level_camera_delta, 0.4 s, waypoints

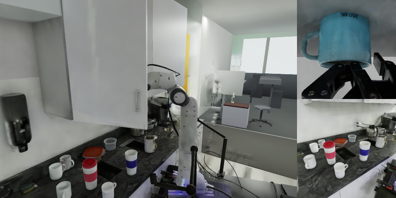R -438 233 1199, -66 63 42, -54 0 -84, 31. Camera 817, 0 22 98, 100 0 0

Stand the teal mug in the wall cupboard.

R519476490500501499509
